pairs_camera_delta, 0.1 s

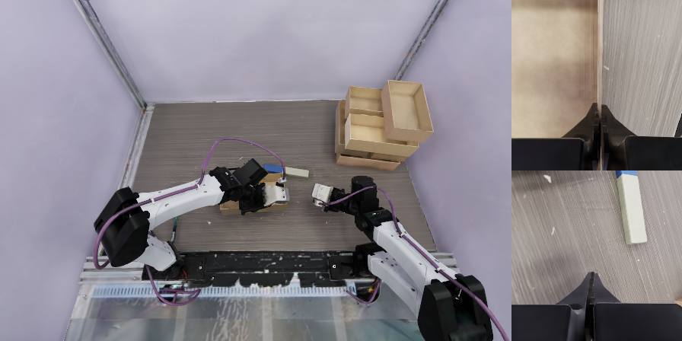R 219 85 855, -67 -19 72, 29 -96 1, 0. L 0 130 822, 48 40 78, 8 87 -49, 3. Camera 856, -3 -49 -87

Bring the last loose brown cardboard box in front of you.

R: position x=-11 y=+14 z=+6 rotation rx=-0.6 ry=-2.7 rz=-4.9 | L: position x=+10 y=+15 z=+11 rotation rx=-0.3 ry=+2.1 rz=+3.5 grip=-3
